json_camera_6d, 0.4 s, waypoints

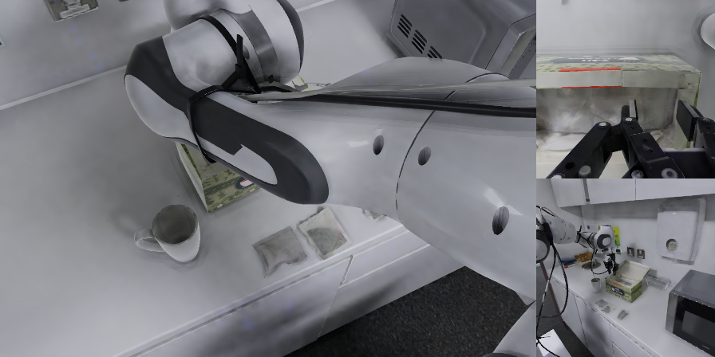R -72 -63 754, 0 49 87, -88 41 -23, 44. Camera 785, 0 -50 -86
{"arm": {"position": [-0.072, -0.063, 0.754], "rotation": [0.473, 0.771, -0.426, -0.881, 0.412, -0.232], "gripper": 0.044}}

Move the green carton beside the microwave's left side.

{"arm": {"position": [-0.134, -0.086, 0.753], "rotation": [0.474, 0.761, -0.443, -0.881, 0.412, -0.235], "gripper": 0.044}}
